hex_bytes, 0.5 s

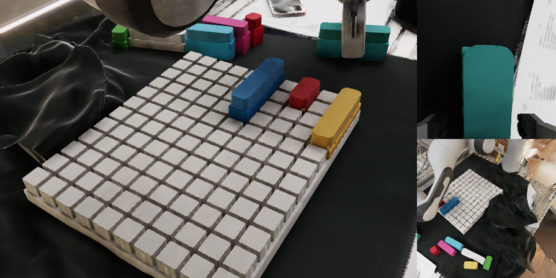R 250 385 728, 19 96 21, 23 -25 94, 63. Camera 425, -4 65 76, 100 6 0

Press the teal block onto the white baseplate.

8048017FF800800800329
